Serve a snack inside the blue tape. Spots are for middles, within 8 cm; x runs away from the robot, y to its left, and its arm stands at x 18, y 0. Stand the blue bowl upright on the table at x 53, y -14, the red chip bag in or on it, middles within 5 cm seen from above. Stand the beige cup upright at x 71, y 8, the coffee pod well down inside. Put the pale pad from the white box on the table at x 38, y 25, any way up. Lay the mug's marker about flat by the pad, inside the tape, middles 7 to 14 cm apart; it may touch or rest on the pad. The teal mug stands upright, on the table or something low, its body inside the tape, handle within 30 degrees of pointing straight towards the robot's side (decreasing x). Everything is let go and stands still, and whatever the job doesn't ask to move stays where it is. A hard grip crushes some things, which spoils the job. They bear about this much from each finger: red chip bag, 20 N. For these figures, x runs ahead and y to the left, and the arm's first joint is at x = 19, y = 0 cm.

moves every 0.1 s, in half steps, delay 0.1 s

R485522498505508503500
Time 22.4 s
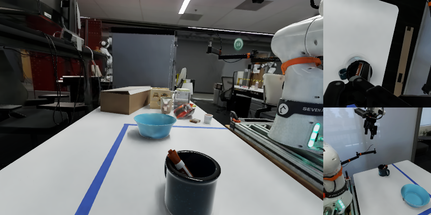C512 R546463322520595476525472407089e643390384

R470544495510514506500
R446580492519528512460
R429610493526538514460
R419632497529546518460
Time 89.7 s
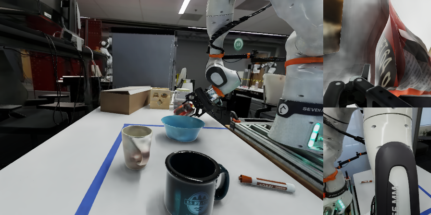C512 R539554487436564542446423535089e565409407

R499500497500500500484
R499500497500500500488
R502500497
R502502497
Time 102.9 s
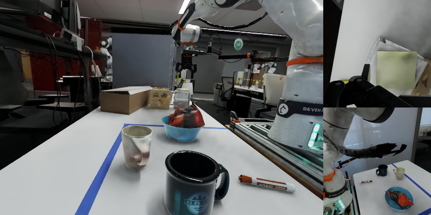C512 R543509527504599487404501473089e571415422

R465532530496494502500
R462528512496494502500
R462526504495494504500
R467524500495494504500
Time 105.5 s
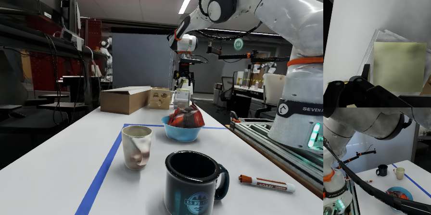C512 R540523531504599485404499473089e568425429

R501540510
R501540510
R501534510
R501526513
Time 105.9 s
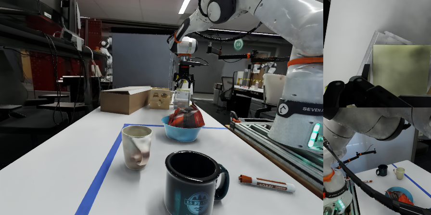C512 R540526530504599485404499473089e567426429

R501520513
R501516513
R501514513
R501514513
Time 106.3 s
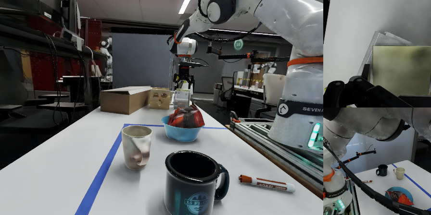C512 R540527531504599485404499474089e567426429

R501514510503500499460
R500510507503500499460
R500506504501500498460
R500502504501500498460
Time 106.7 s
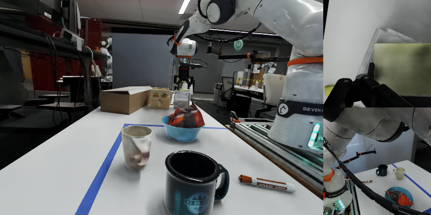C512 R540529532503599486404500474077e567427429

R500502504501500498460
R500502504501500498460
R500502504
R500502504
R500502504
R500502504
R500502504
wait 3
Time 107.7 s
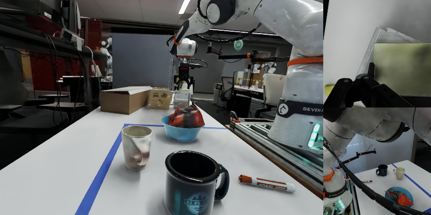C512 R540529532504599487404500473077e567427429

hold
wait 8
R502482497
R502460497
R491436469499494502490
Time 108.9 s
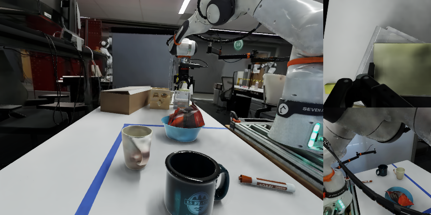C512 R540528533504599487404501473077e566426428

R481412436499488502490
R462418384498478503490
R455430335498470503490
R454448303497464505490
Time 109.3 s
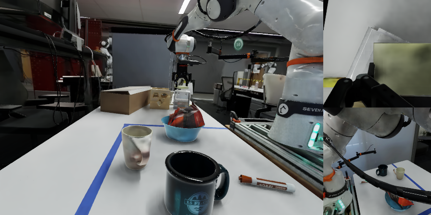C512 R534522526505599490406502467077e565421422

R457462286497460505490
R463470281496458507490
R469474282496458507490
R476474282496458507490
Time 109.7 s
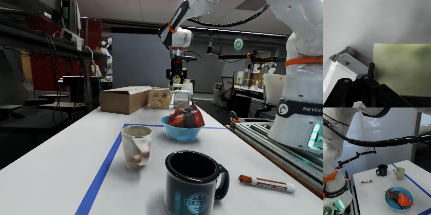C512 R523519501508599492413503451077e567408407

R482474284495458508490
R490472283496458510490
R497472283496460510490
R506474280497462508490
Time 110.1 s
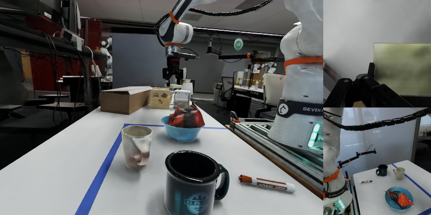C512 R518519476509599494425503434077e575397395

R513474279497464508490
R522474280496460510490
R530474283496458510490
R541474285496456510490
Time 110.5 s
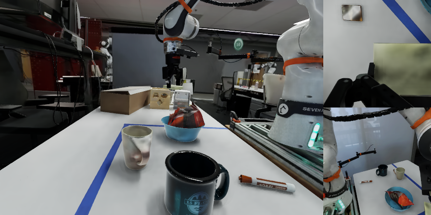C512 R517518448511599495438503422077e589390388

R548476289497456508490
R554476293497456508490
R561478297499456509490
R568478304499456509490
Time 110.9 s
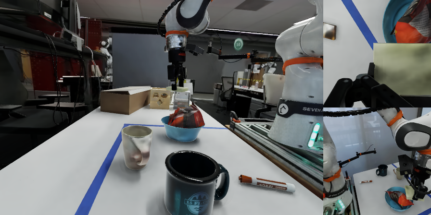C512 R520518420512599496455502410077e605386385

R575480309499456509490
R581480315502458508490
R585480320502458508490
R587482323503460507490
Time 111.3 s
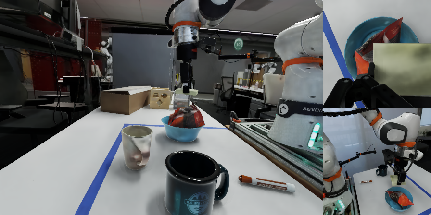C512 R527517396512599497472500404077e617385384

R589484329503460507490
R591486333502460504490
R593486334502460504490
R594488335502462501490
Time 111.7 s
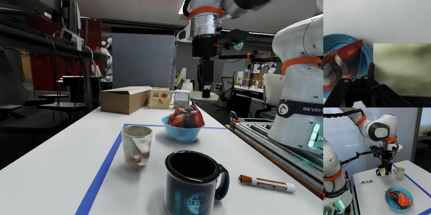C512 R536517367511599500495501400077e627386385

R594488339502462501490
R592502343500462500490
R589514351501460498490
R583542361501460498490
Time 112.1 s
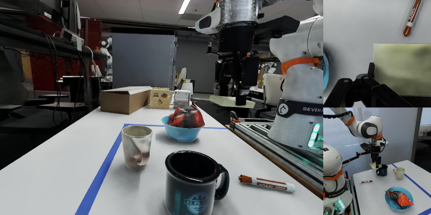C512 R547517341511599502514500401077e628386384

R574568367503460499490
R564602382504462498490
R557626394505462496490
R547640407503462495490
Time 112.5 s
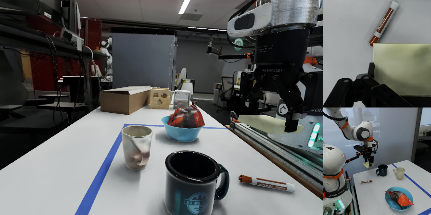C512 R557528321510599504534500406077e617385376

R539646411503464492490
R529636431503470492490
R521624447501476494490
R511606467502482497490
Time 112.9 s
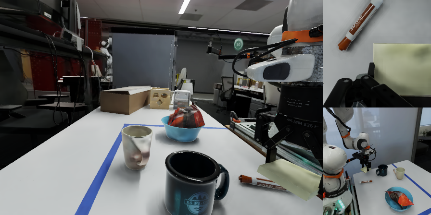C512 R562548310512599506545500411077e598388358

R507590481501486498490
R505562489500488500490
R501540494500492500490
R500524496501492503490
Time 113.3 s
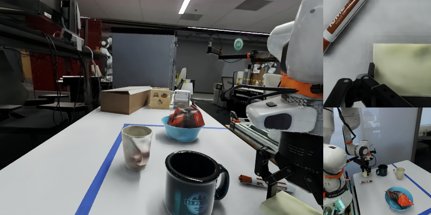C512 R563562308514599507547499412077e586395346

R499514497501492503490
R501504498500492504490
R503496499501492503490
R504492500500492504490
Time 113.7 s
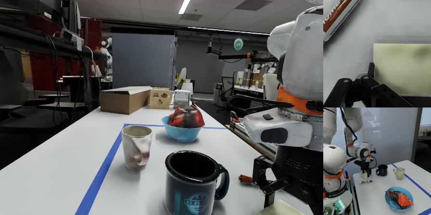C512 R562564308514599507548500412077e583398344

R504492500501494503490
R504492500501494503490
R504492500501494503490
R504492500499494502490
